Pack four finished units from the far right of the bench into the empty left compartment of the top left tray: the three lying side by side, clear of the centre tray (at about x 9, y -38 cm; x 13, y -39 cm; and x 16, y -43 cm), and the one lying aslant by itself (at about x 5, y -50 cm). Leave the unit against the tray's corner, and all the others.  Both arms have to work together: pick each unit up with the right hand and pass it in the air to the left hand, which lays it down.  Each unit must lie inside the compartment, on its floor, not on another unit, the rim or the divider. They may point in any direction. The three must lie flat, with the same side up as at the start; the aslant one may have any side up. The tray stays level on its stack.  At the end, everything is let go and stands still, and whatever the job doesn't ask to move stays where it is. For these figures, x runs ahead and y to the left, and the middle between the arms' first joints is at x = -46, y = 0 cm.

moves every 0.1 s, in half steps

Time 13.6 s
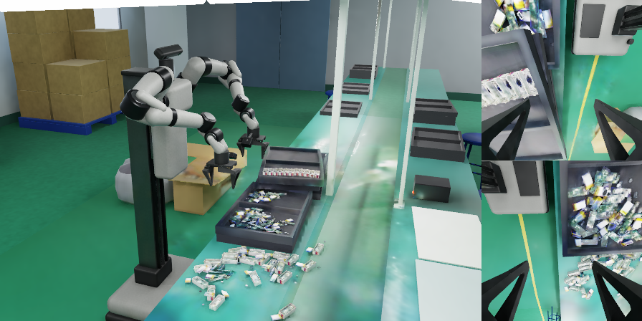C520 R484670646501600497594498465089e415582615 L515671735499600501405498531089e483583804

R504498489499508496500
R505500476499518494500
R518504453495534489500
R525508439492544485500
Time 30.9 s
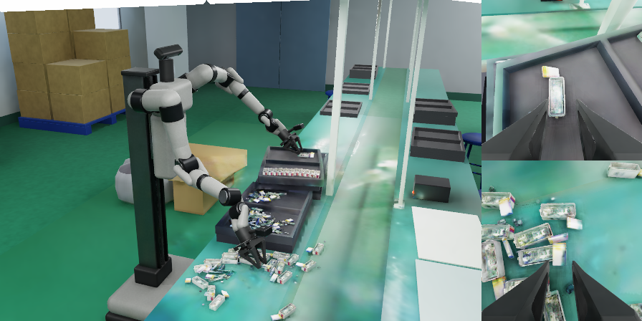C520 R521713577549577460437499422032e448654663 L576681784567565464454497411038e480591809

R504504499500502498478 L481446428497514495500
R502498500500502498478 L477452413496522493500
R502496501500500500489 L477460401496528491500
R502496501500500500491 L480462396495530489500
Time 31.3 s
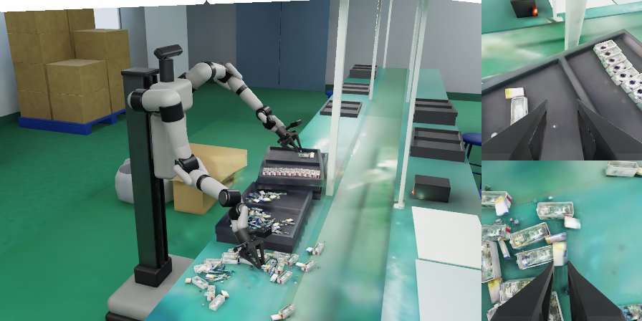C520 R520713576549577459437499423018e449654663 L571673767563561452441497419038e478587809

R505480503500500500491 L479470392496532491500
R503464503500500500492 L475474387496532491500
R507432513500494498490 L474478379494532491500
R510414524500490498490 L476480378494532491500
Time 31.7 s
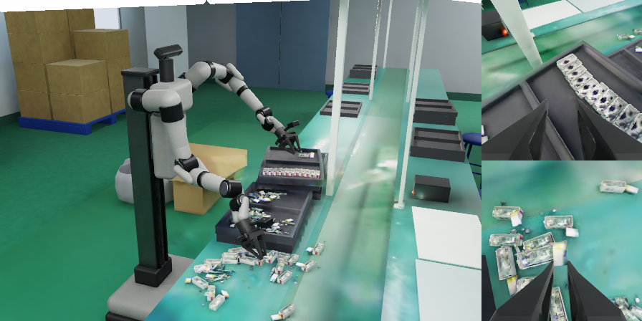C520 R522702578551576459438500422018e448654664 L567669746555556438425500434038e480588808

R513402546496484499490 L476482382494532491500
R515400564492478500490 L474482381494534493500
R523414591492474500490 L472486379494534493500
R526430601492476502490 L474486379496534491500
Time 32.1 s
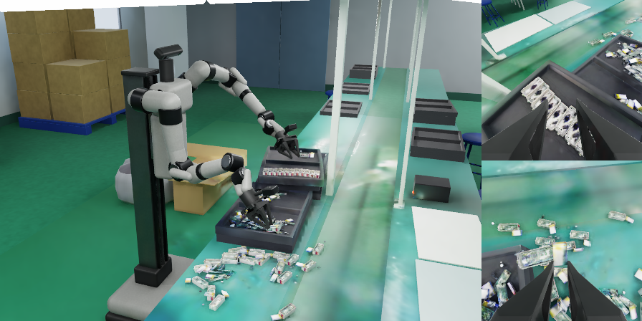C520 R529679595559573464453495412018e442658665 L561667720540551424411504455038e486594803

R531448614492476500490 L474490379496532491500
R534456617491474498490 L476488380494532491500
R533470622491474498490 L477492386494532493500
R532476620489476498490 L476496391496530493500
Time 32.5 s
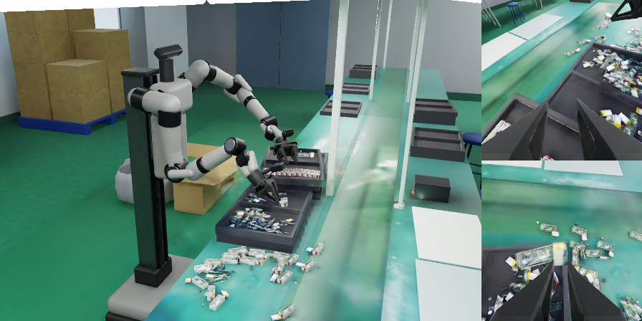C520 R537671618566569471469490405018e438660667 L556667700527547416404508473038e491600797

R535484623489476498490 L477498403497522495500e522544464
R537488623489476498490 L478498415497516497500e517542467
R537494623491476498490 L482504443498510499500
R540496626491476498490 L480512459
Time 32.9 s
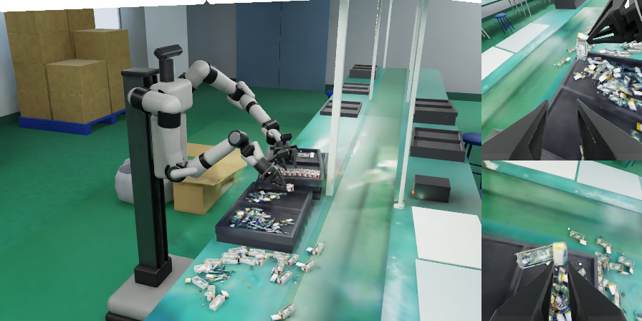C520 R547668647572566480489482402018e438661671 L553666685520545413402511483038e494607791

R537498615493480497490 L491506479
R534500601493484497490 L496502493
R527498572495494497490
R519500555
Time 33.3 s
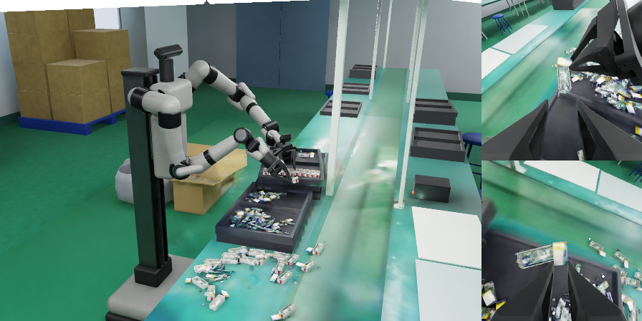C520 R552669662574565483495479402018e440660676 L553666683519545413402510484038e495607790

R508496525
R503498512
hold
hold
L505506486502494500500
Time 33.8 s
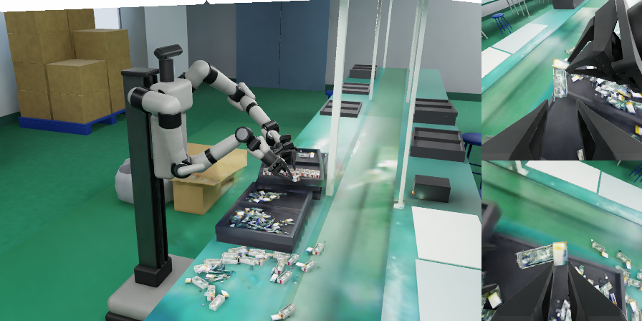C520 R553668664574565483495479402018e441660678 L554667684522546414402511481038e495608789

L510512473502490500500
L507510461500492500500
L505510462500494500500
L506510472
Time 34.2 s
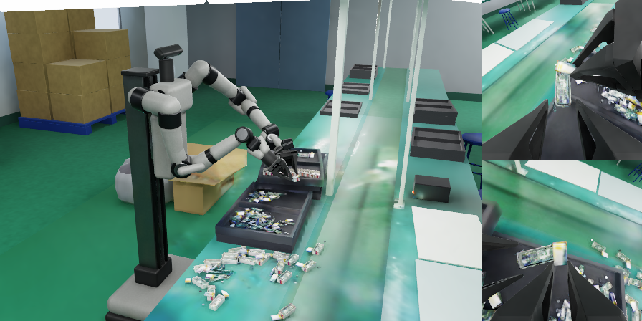C520 R553668664574565483495480402018e441660678 L555670677525547415403511477038e497611784

L505508478
L507506484
L507502488
L504500491
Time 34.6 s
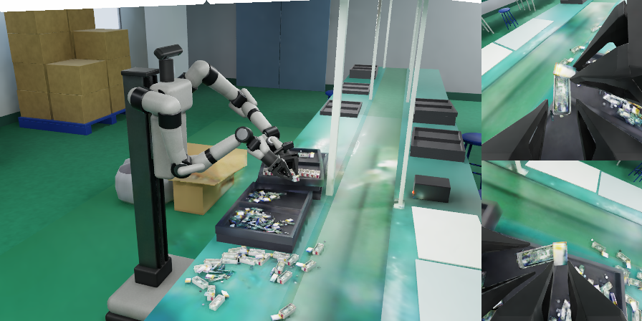C520 R553668664574565483495480402018e441660678 L555671675525547415403511477038e497613782

L504498491
L503498495500500498480
L501498496500500498480
L499498496500500500490
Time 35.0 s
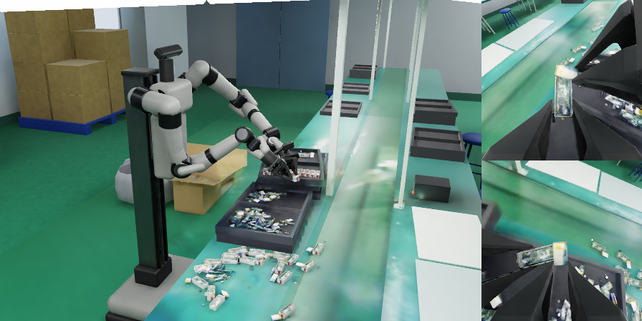C520 R552668664574565483495480402018e441660678 L556671675526547416404512477026e497613781

L499498496498500500492
L500498498498500500492
L499496496498500500492
hold
R500500498500498500514
R498498500500498500513
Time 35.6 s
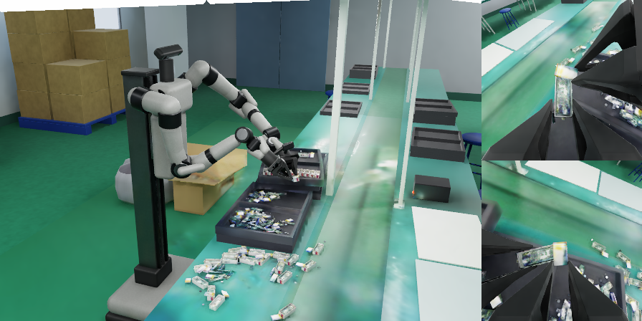C520 R552668664574565483495479402024e441660678 L556672674526547416403512477026e497614781

R485490499500500500510
R473482500
R455476476 L508496515
R439478451502502501500 L511492530
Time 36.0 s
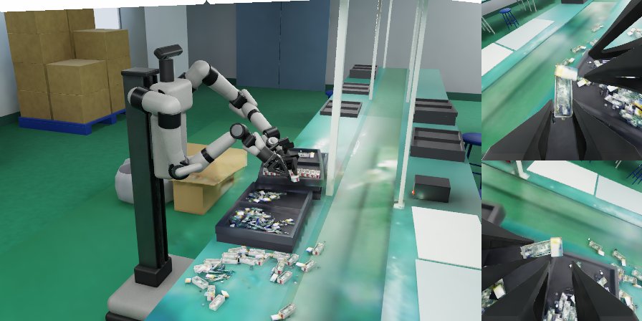C520 R547663662576563483495480402030e438661674 L556671675526547416404512476026e497613782

R442492409504504499500 L518492559502492501490
R452510382506506499500 L523490579503486503490
R460530374507508503505 L526490603504474507490
R469532384509506502505 L530492620504466509490
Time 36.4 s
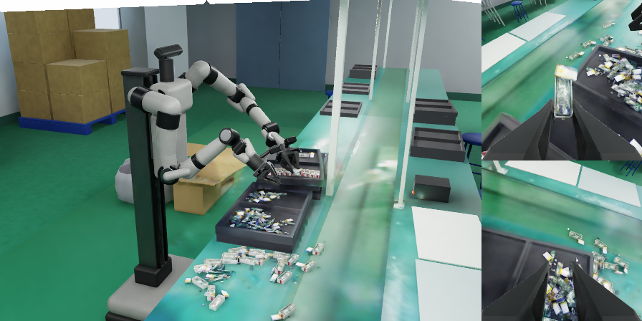C520 R538664637575564481488484402032e431662665 L560669691535549420407509464026e494608791

R474532383511506504506 L526496627504464509490
R476540382512506505500 L525500632506462509490
R479546384510508508505 L522502630506462509490
R479540384510508508500 L520506629505464511490
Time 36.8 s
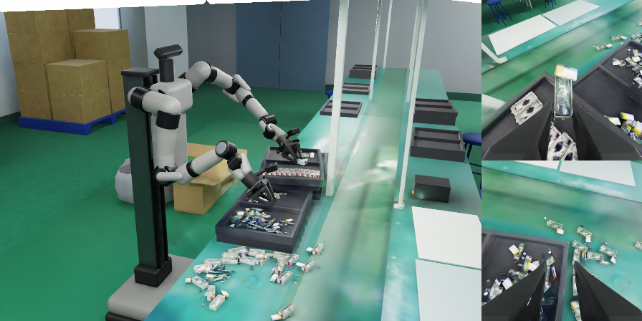C520 R531674610570569481481492402039e430661659 L567668720553554435421504439026e487598802

R479544386510508508500 L518508629505464511490
R479552386511510510500 L518510629504464509490
R481562393511512510500 L517512625504464509490
R484562395510512506500 L515516626505464511490
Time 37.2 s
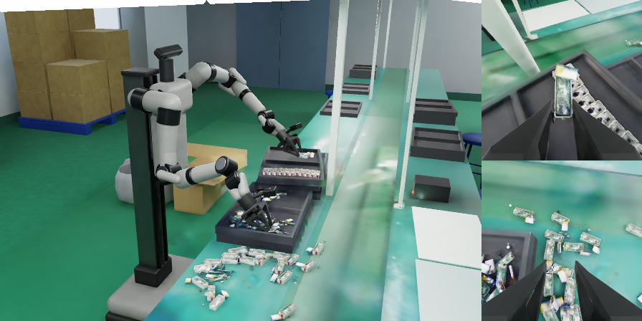C520 R527686589563575480474496404039e433657653 L570669741563559449436502423026e483592806

R489570408509510504500 L517520625505464511490
R493576419507510504500 L520526631504462509490
R501566444504506501500 L518530611504472507490
R507554461 L517530590503482503490
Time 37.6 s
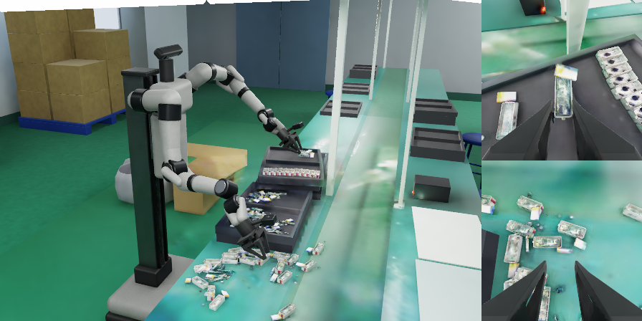C520 R525703575560578480469498405039e439653649 L574675764569564466454501411026e480590808

R511538477 L514524558500492502490
R509526486 L507524537
R506508492 L502514516
R505496495 L501504506
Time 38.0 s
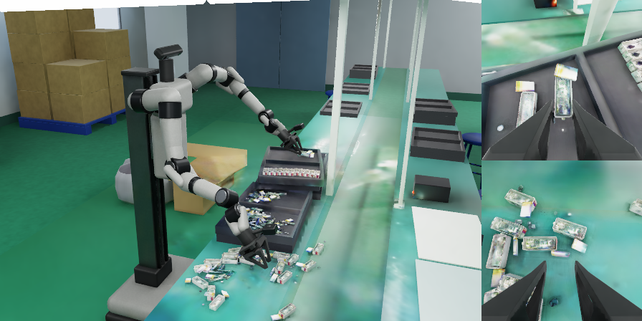C520 R526708573560578480470499405039e442651648 L576679773569565469457501410026e480591809

R503492495
R503492495 L501498498
R501494496
R501494496
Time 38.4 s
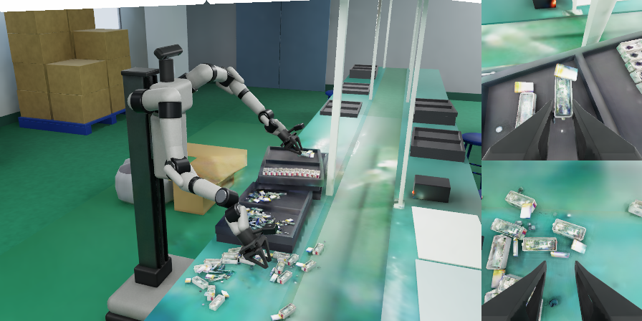C520 R526708573560577480469499405039e442650648 L576678772569565468457501410026e480591809

R501494498
R501496498
hold
hold
hold
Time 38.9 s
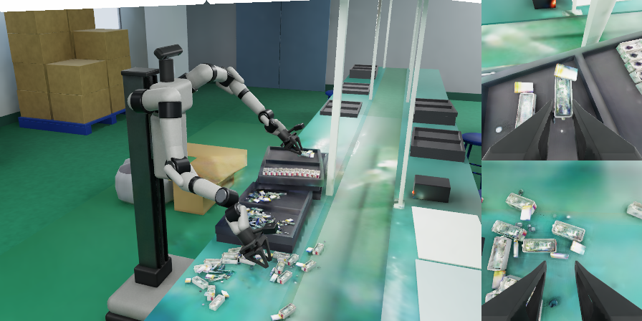C520 R526707572561577480469499405039e442650647 L576678772569565468457501410026e480592808

hold
R502514501499498496500 L500514502500496500490
R506526501499494494500 L499526506500494500490
R503534503 L497534505500494500490
R502526501 L497530507
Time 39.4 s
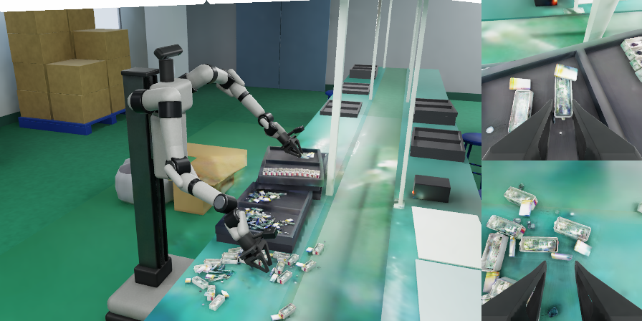C520 R527713573563576481472500404039e443650647 L575683772570564468459500409026e481595808

R507510496 L499522504
R507506496 L501514504
R504504499 L501510504
R500504500 L501508504
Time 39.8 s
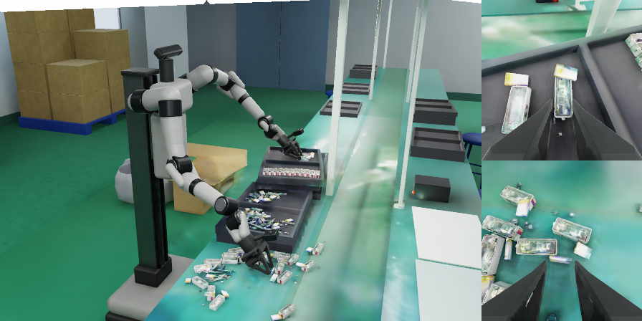C520 R528713572563575481472499404039e444648646 L575686772570564469460499408026e481596808

L500506502502498500517
L500504502502498500517
L500502502502500500512
hold
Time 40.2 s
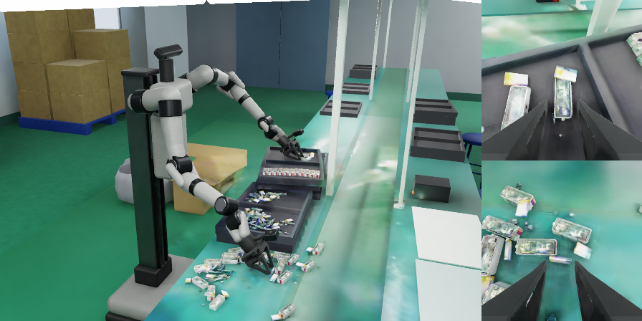C520 R528713572563575481472499404039e444648646 L576686772570564469460499408041e481597807

hold
hold
R504502501 L498494500
R508504500 L496486501
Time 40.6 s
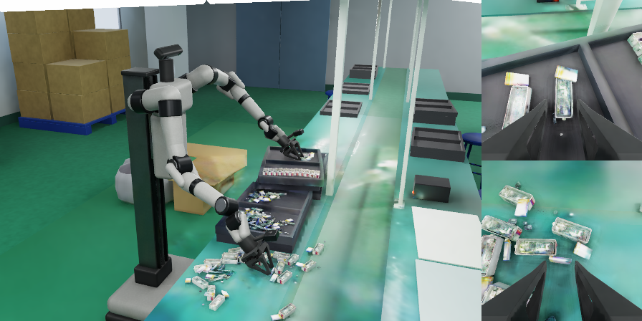C520 R528714572563575481472499404039e445648646 L575685772570564469460500408041e481596808

R510504500 L490474492
R510500498 L486464485
R508500498 L486458466498506500500
R506500499 L483460455498512499500
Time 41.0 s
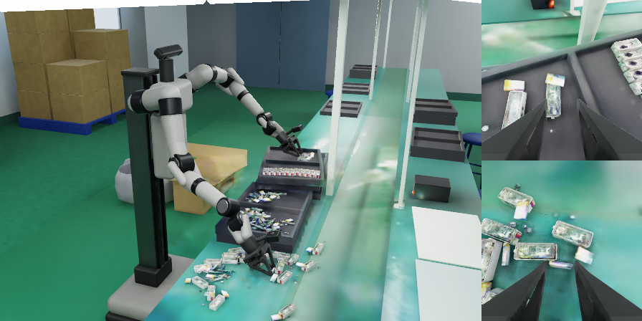C520 R530714572563575481472499404039e446646645 L573679767570563467457500410041e480592809

R502500500500500498481 L480464439497522497500
R502498500500500498481 L477466427497528495500
R498500500500500500490 L477470421497530495500
R498502500500500500491 L478474417497528495500
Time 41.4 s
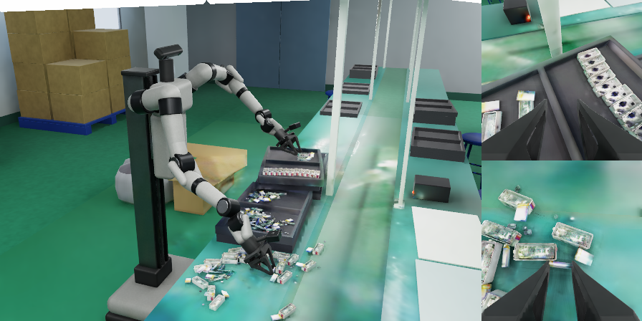C520 R530714572564575481472499404030e446646645 L570672754565560454442501418041e480590809

R500490500500500500491 L480478414497530495500
R498482500 L477482409495532495500
R501460504 L477486411495530495500
R498450511 L477486411497530495500
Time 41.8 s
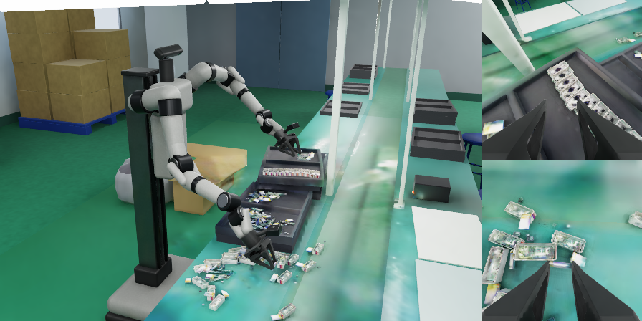C520 R531705571565574479470499405030e444648646 L566669735556555438425502434041e482592807

R506426527500490502490 L476486407497532495500
R512410540499484502490 L478486407494532493500
R518406559496482501490 L478490408494530493500
R517412572494484499490 L481490410497530495500
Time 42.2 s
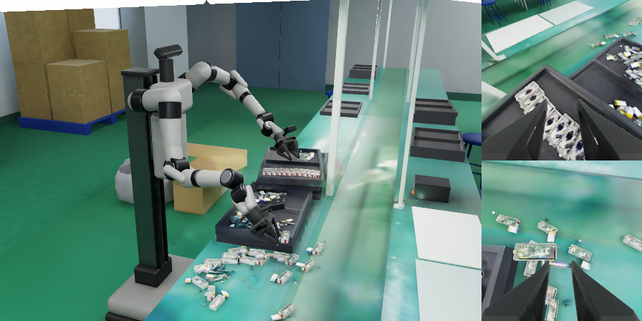C520 R535687581567573485480498402030e440651647 L561667719545552427414504449041e485596804

R521434600494482499490 L481492410497530495500
R520450610494482501490e470516505 L481492412496530493500
R519464617494482499490e473516508 L479496412496530493500
R517466615491484498490 L479496412497530495500
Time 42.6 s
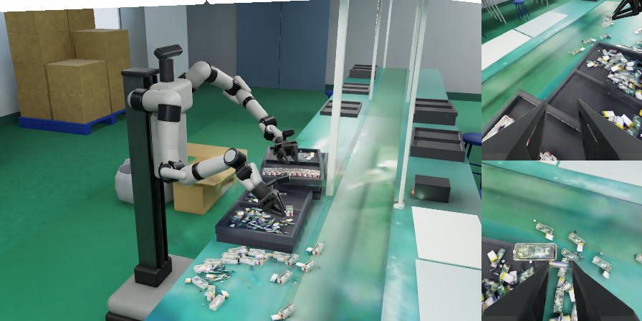C520 R541675604570571491493493400030e436654649 L558667701531548418405507468041e490602798

R516476622491484498490 L481496418497526495500
R516482622489486496490 L483498426497524495500
R516488620487488497490 L482504443497516497500
R520492627489486496490 L487504452498510499500
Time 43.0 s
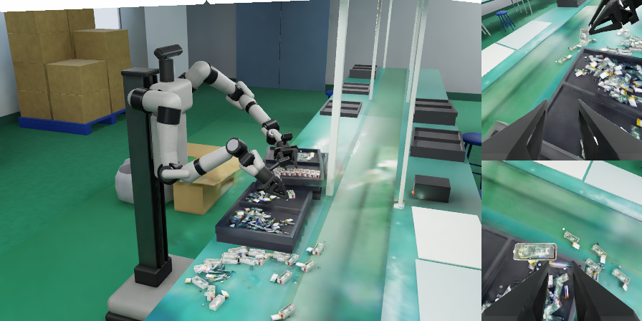C520 R546671630573568493505485401030e434657655 L554667688521545413402510481041e493607792

R523494624491486496490 L487504464
R522496620489486496490 L492504473
R523500608491488498490 L495504489
R522502595493492497490 L497504497
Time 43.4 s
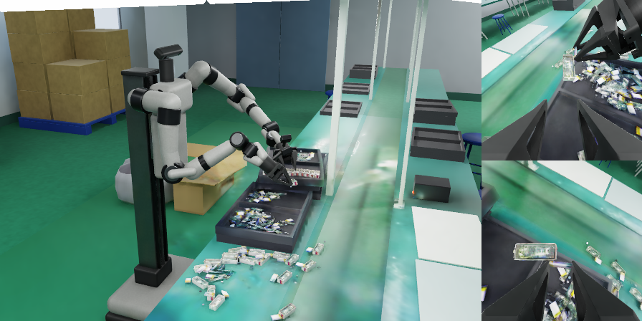C520 R552670656576565496514477404030e436659661 L553666683519544412402510483041e495609790

R518504566
R513500548
R507500519
R501504504
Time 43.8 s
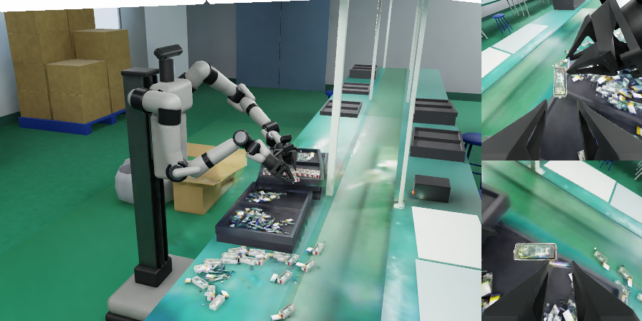C520 R553669662576565496515477404030e439659665 L553667683519544413402510483041e495609790

R498504500
hold
hold
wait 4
L505506486
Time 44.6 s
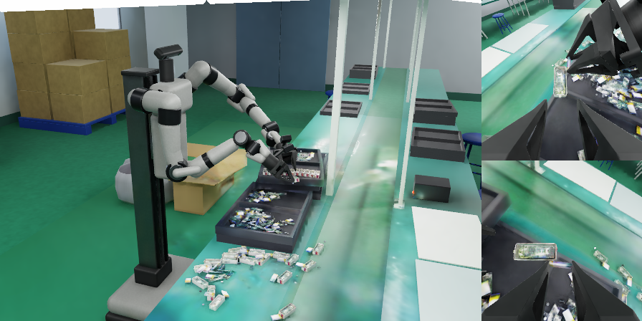C520 R553670662576565496514477404030e439659665 L553667683520545413402510483041e495609789

L510512473
L510512463500500500500
L510506463
L510506471
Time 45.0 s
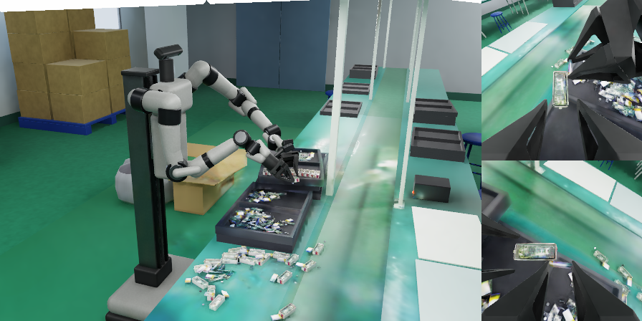C520 R553670662576565496514477404030e439659665 L555670677519546413402510484041e497612784

L510506479
L505506485
L503504487
L504502491
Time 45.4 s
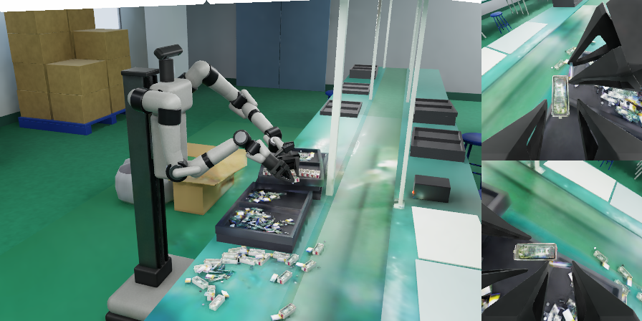C520 R553670662576565496514477404030e439659665 L555671674519546413402510484041e497614782

L505502495
L503500497500498500473
L503500497500498500473
L503498497500500500486
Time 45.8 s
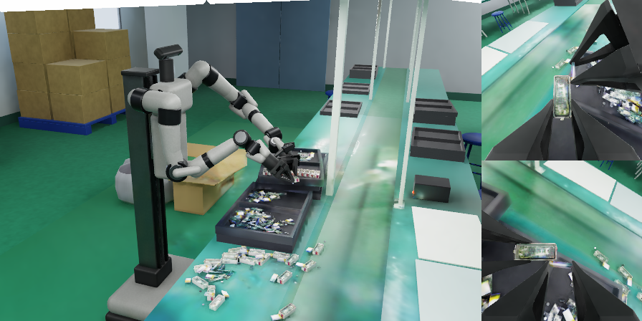C520 R553670662576565496514477404030e439659665 L556672674520546414402511483023e497615781

L501496496500500500492
L501496498500500500492
L500498498498500500492
hold
L501496498
L501496498
L501496498
hold
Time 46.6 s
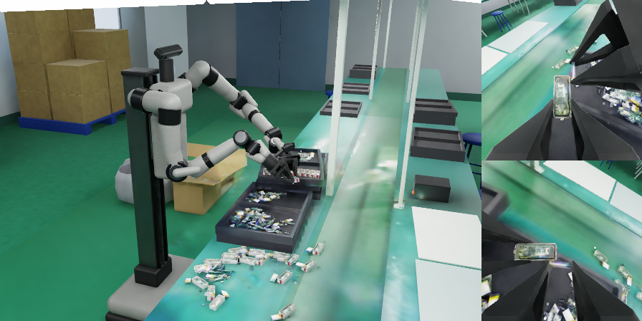C520 R553670662576565495514477404030e439659665 L556672674520546414402510483023e497615781

R500500500500500500514
R498498500500500500512
R487490499500500500509
R475482498
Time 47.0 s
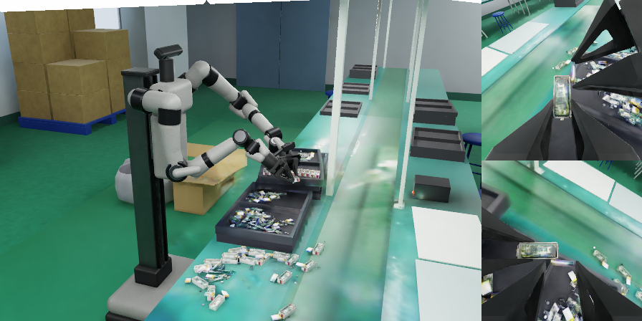C520 R552668662576565495514477404041e438659664 L556671674520545413402510482023e497615781

R457474475500502502500 L503500520
R442478456502504501500 L506498536
R443488417504514499500 L510498570502492501490
R448504391504524501500 L509492590503486503490
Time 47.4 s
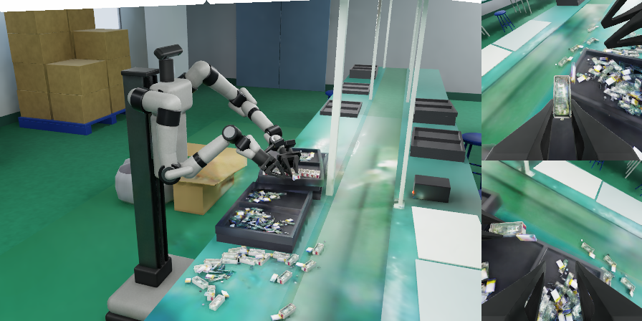C520 R543662649577563490506478403041e432660660 L558670682523546414403510480023e495612786

R458520382507526503500 L509494617503474505490
R467526387508524500500 L505500636506466509490
R473528383508524498500 L498504642506464509490
R478532390507524496500 L497502643506464509490
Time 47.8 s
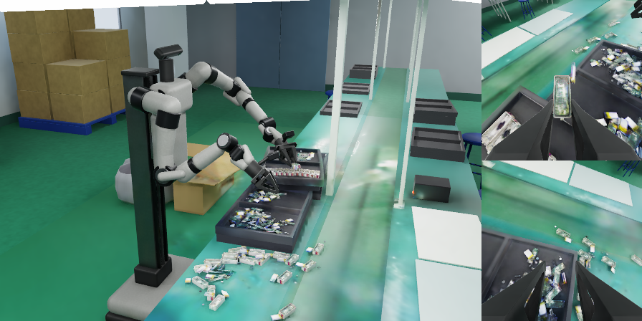C520 R535667620574563476485482403041e429662661 L558668711541550424410506456023e487600801

R480540390507524496500 L495504643506464509490
R481544392509524496500 L494504641506464509490
R481548392511526495500 L492506642504464509490
R483548393511526493500 L490506642504464509490
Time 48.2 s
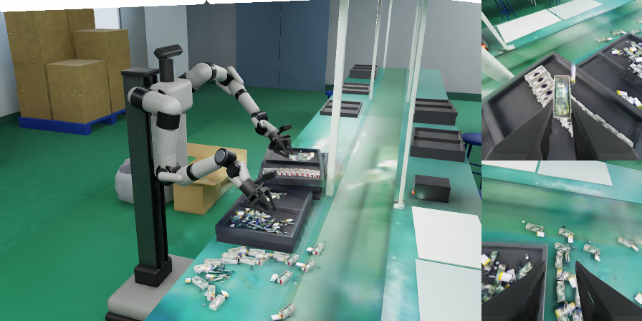C520 R531676600570564468469488406041e432662664 L557669735553554435422503438023e479589809

R485552395509526494500 L490510642507462511490
R487548392506528492500 L490510640507462511490
R491558401508528492500 L491510638506464509490
R493564409508526492500 L490512640506464509490
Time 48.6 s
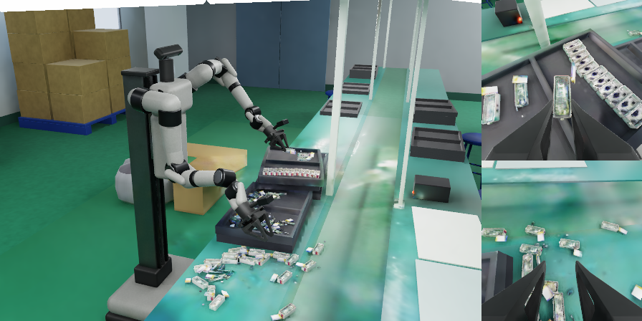C520 R526689578565563458450494414041e440659664 L556670761564560451439500421023e472580812

R502564428506520492500 L492518640504462509490
R506560439504516493500 L493524643506462509490
R511550458503510495500 L494528625505474505490
R509542469 L496530606503484503490
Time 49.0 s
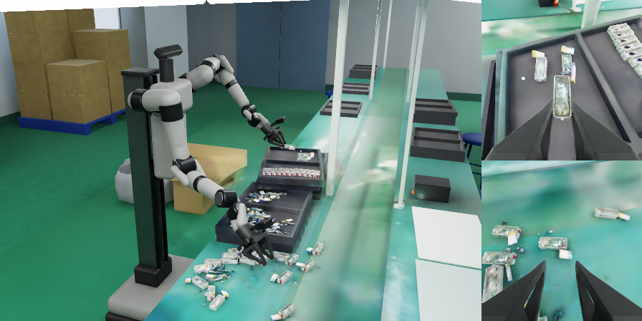C520 R527704568563563455442499418041e447653659 L556674787570563468457501409023e469577813

R508526480 L498532572501492504490
R499516480 L500528545
R499506488 L500514518
R500496492 L502504501
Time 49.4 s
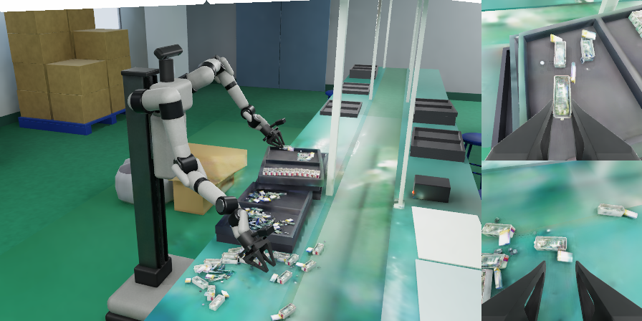C520 R528708567563563455442499418041e448651656 L555679796570565470460501408023e469579813

R500494492
R500494492
R500492492
R498494492
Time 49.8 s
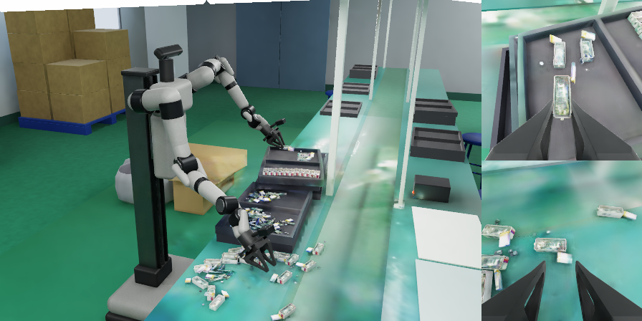C520 R528707566563562454442499419041e449651656 L555679796570565470460501408023e469579813

R497496495
R500496498
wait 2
R503514495 L502512501500502500490
R505526488 L506524501500504500490
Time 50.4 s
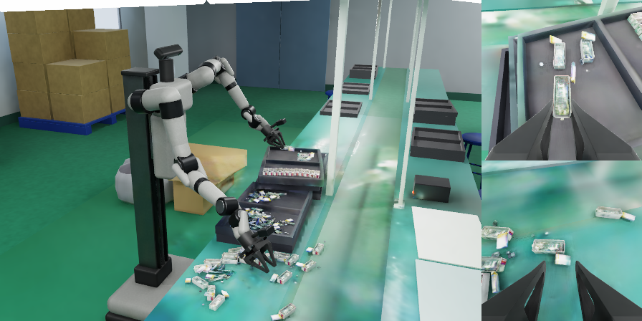C520 R528709565564562454442499419041e449650655 L556680796570565469460500409023e470580813

R504528489 L502530501
R504516489 L500526500500504500490
R506508492 L500518500
R505504495 L500514500
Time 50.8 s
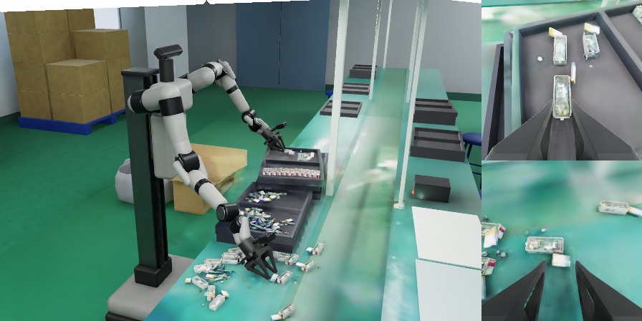C520 R529713564563562454442499419041e451646651 L557684796570564468459500409023e472583813

R501502498 L498510499
L498506500
L499504502502502501518
L501502504502500501518
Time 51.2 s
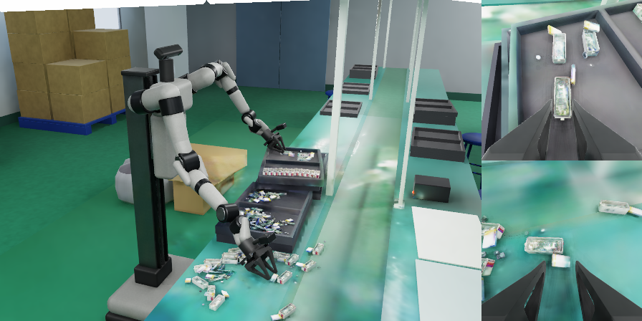C520 R529713563563562454442499419041e451646650 L557685796570564468459499409032e472584813

L500502502502502500513
hold
L499502502
hold
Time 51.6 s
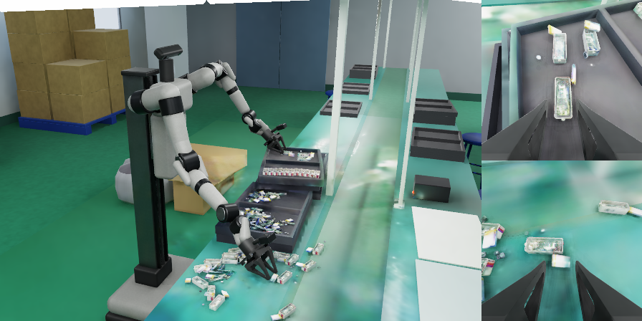C520 R529713563563562454442499419041e451645650 L557685796569564468458500409039e472584813

hold
R504504499 L496490499
R506508499 L493480497
R505506497 L492468481
R505502495 L495458468
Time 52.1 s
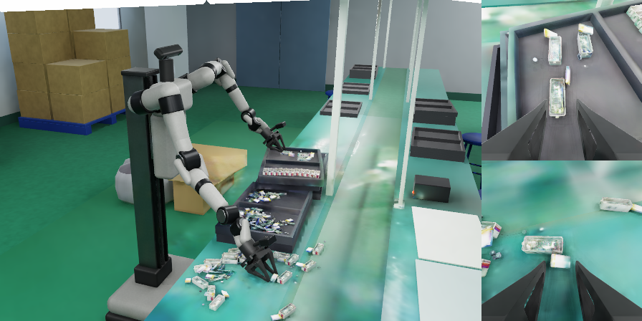C520 R529715563563562454441499419041e452643648 L555682793569565467457499410039e471581813

R505498497500500498476 L499456443499508496500
R504496499500498498476 L500458430499516494500
R502498500500498500488 L499466416499522494500
R500500502500500500491 L499470410499524494500
